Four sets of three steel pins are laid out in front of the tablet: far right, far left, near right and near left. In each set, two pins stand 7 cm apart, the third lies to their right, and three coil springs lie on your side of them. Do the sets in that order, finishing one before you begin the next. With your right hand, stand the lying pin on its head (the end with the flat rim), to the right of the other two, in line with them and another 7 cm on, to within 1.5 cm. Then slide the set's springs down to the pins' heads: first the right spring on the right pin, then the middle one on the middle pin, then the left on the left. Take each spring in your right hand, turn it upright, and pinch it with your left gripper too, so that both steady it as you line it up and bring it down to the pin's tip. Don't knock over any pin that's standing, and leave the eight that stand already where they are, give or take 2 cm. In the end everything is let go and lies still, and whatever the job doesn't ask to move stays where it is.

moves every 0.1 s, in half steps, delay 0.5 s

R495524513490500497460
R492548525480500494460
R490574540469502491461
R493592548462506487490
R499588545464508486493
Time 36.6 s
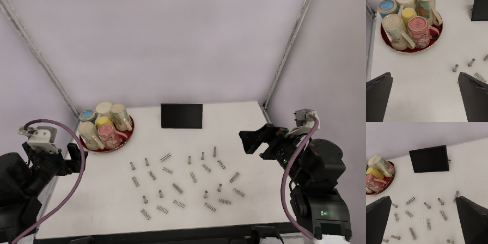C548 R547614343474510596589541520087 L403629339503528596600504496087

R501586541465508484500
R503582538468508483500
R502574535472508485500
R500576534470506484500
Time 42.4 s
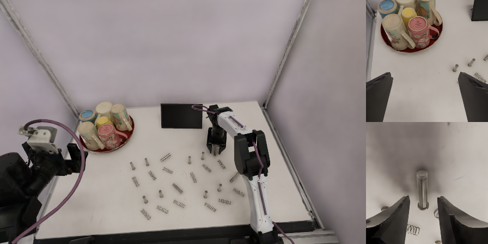C548 R533712388503600508598498481038 L403629339503528596600504496087

R499506497
hold
R498500499500498500493
R498500499500498500493
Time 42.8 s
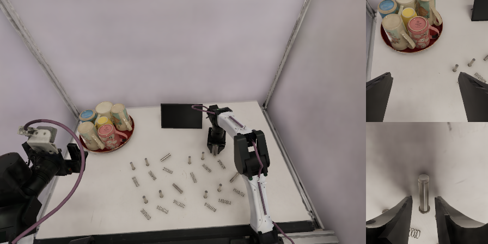C548 R533713389503600508598499481032 L403629339503528596600504496087

R498498499500498500491
R501498498500498500495
R501498498500498500476
R501498498500500500479
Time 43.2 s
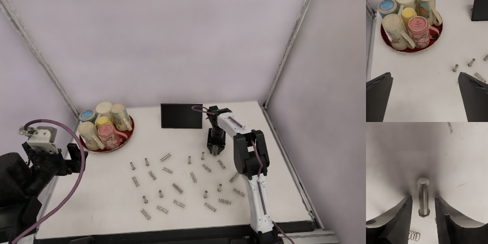C548 R533714388503600508598498481032 L403629339503528596600504496087

R499498497500500500487
R499498497499500502492
R501498498500500500491
R501498498500500500491
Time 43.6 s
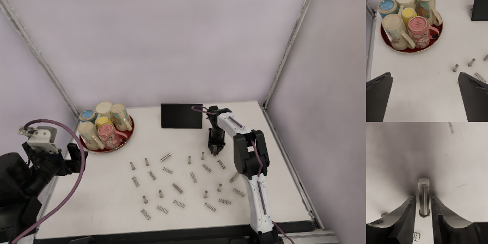C548 R533714388503600508598499481018 L403629339503528596600504496087

R508468493500504500491
R515440488500510500491
R539430473500524500491
R558420458500536500491
R562420463504540502491
R572432461506546501491
R572452461509550500491
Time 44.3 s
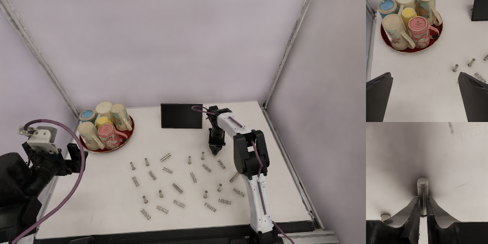C548 R533714388503600508598498481010 L403629339503528596600504496087

R557470464507542499491
R559482472510544498491
R562490485514546498491
R556490488514542498491
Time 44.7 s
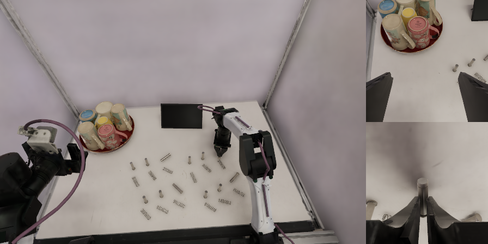C548 R538710383504600504596497473010 L403629339503528596600504496087

R553500494514538498491
R546510503517534498491
R531510509515524497491
R521502516515518497491
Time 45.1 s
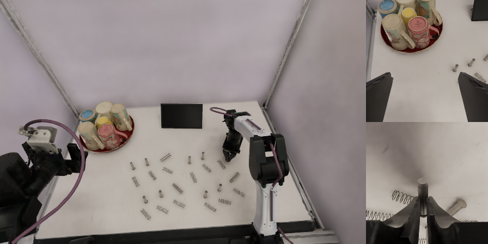C548 R548709374505600500588496453010 L403629339503528596600504496087

R515496519512512495491
R515496519512510495491
R515496519509510496491
R515498519509510496491
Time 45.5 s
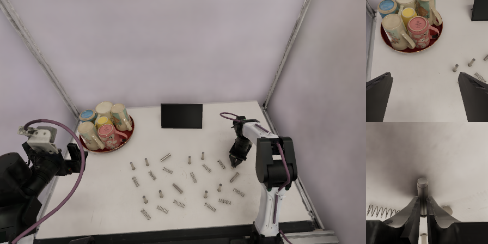C548 R555714369505600500580496440010 L403629339503528596600504496087

R515496519509510496514
R515496519509510496510
R513494518509510496511
R508494515508506497500
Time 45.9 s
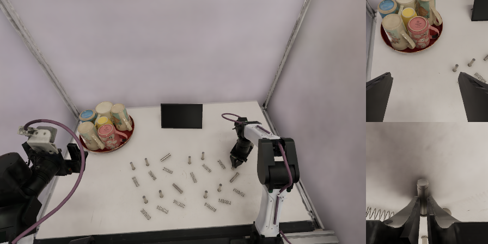C548 R556714369505600501579497438010 L403629339503528596600504496087

R506490514506504497518
R505488512506502497518
R504470509504500497513
R500454504
R504430509496498503500
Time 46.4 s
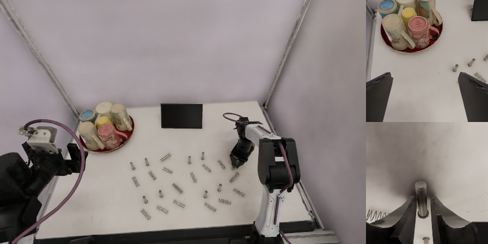C548 R557714369505600502576498435020 L403629339503528596600504496087

R507406513491498509500
R515400515479498518500
R518416505464496526500
R508464480458494525500
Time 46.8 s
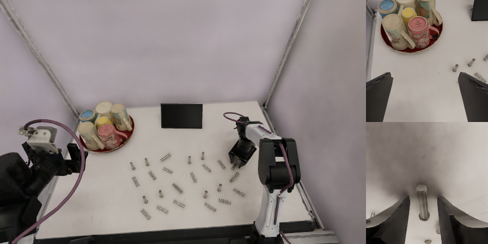C548 R558714371507600504575498434038 L403629339503528596600504496087

R494498456458490523500
R479508442465488520500
R476502456473488517500
R483502473480490517500
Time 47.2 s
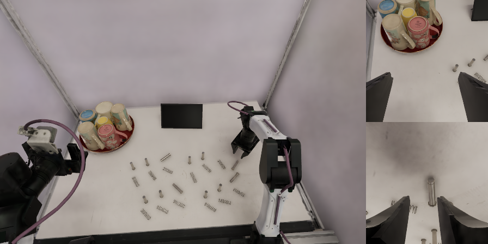C548 R561701379505599509573502432038 L403629339503528596600504496087

R486502479484492514500
R487496482486492513500
R487490482490494511500
R486486484490494511500
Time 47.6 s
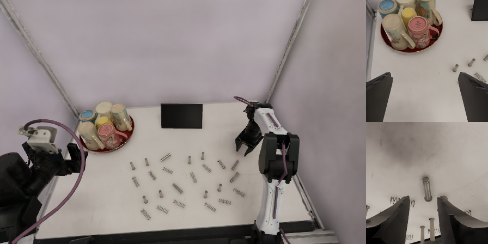C548 R563701379499600497573499431038 L403629339503528596600504496087

R487486482490494511500
R486486484490494511500
R485486481490494511500
R487488482491494509500
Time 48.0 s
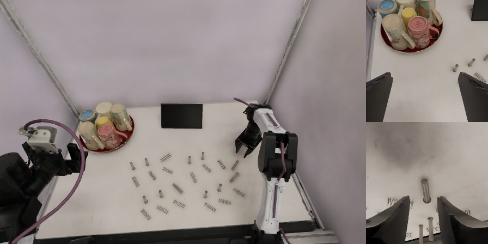C548 R563704378497600493573498432038 L403629339503528596600504496087

R490492481490496506500
R494496486494496503500
R497498492
R499500497
hold
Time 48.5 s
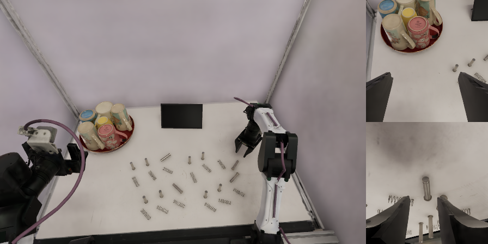C548 R563703379495600493574498433038 L403629339503528596600504496087

hold
hold
R494518495
R487536486501496498500
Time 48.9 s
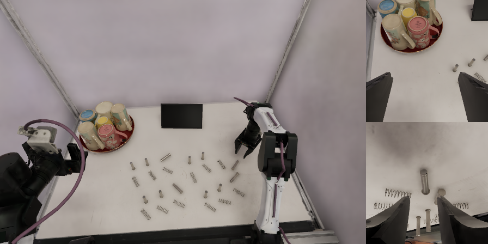C548 R562702376492599489576498435038 L403629339503528596600504496087

R484554483
R484556487504494497500
R487548504510492498500
R489544512513492498500
R494530515513494498500
R495522513510496498500
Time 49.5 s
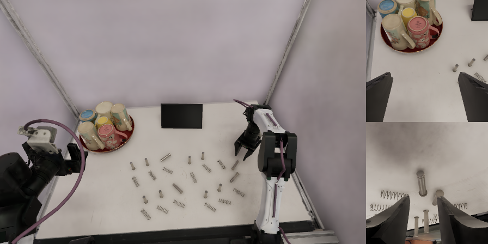C548 R561704375492599486576497435038 L403629339503528596600504496087

R497512510509498500494
R496508507507498499494
R496508503504498500495
R496504503
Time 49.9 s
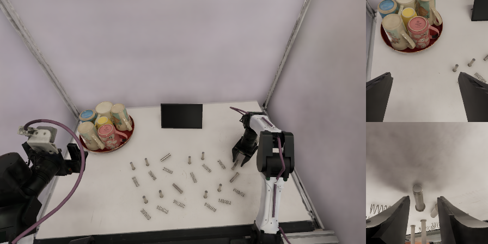C548 R559713371492598484578496437038 L403629339503528596600504496087

R496504503
R496504503
R498504504
R498504504
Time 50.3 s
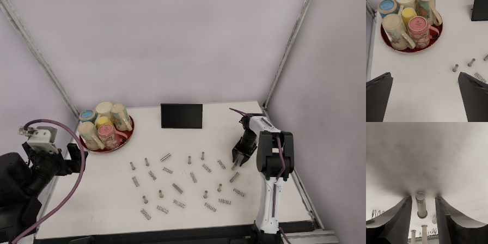C548 R559715372492599486578497437033 L403629339503528596600504496087

R496502503503500499492
R496502503503500499492
R499502502504500497491
hold
R502502501502500496476
R501502503502500496479
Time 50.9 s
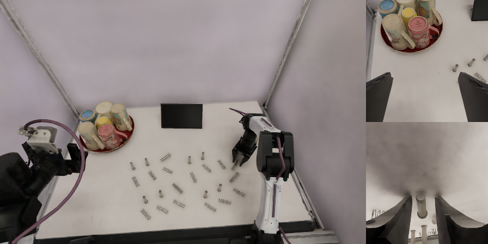C548 R559715372492599487578498438031 L403629339503528596600504496087

R500502504504500497487
R500502504504500497492
R500502504504500497492
R500502504502500496492
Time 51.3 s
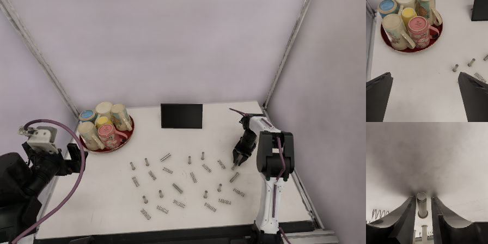C548 R559715372492599487578498438018 L403629339503528596600504496087

R500480504
R500460504
R513436500505498496491
R529412497507498495491
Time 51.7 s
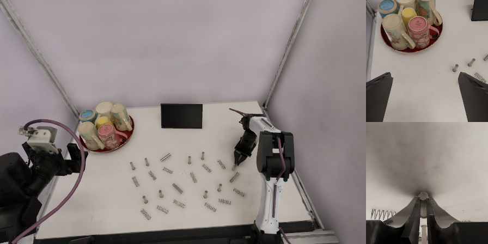C548 R559715372492599487578498438010 L403629339503528596600504496087

R539400502517490489491
R545392508526482484491
R539410520535478480491
R530430529537474476491
R519458537538474475491
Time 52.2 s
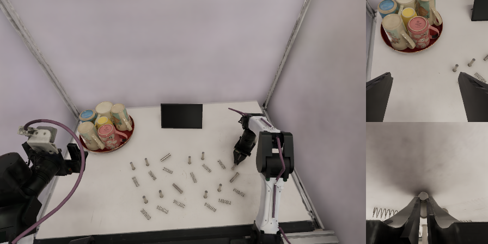C548 R558713372492599488579498439010 L403629339503528596600504496087

R511476544541474474491
R497482553543474473491
R495478563548474473491
R493470571554476474491
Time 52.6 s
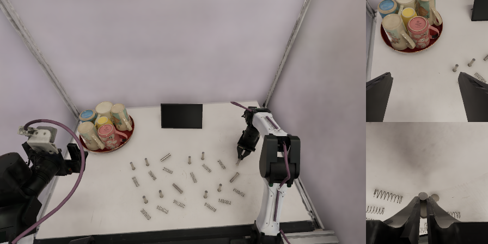C548 R562702374498600499583501445010 L403629339503528596600504496087

R491466574557478473491
R486462574559480474491
R483458577560482475491
R478452577562484476491
